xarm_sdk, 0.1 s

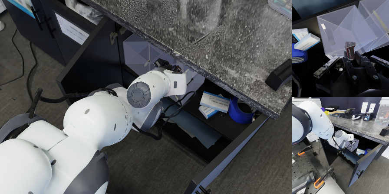R 826 104 -204, 73 13 -67, 10 95 30, 25. Camera 292 -200 733, 36 30 -88, 64 -77 0
arm.set_servo_cartesian([826.1, 104.3, -203.7, 155.8, 42.6, 156.8])
arm.set_gripper_position(252)

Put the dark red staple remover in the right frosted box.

arm.set_servo_cartesian([826.2, 104.2, -203.6, 155.6, 42.7, 156.6])
arm.set_gripper_position(45)
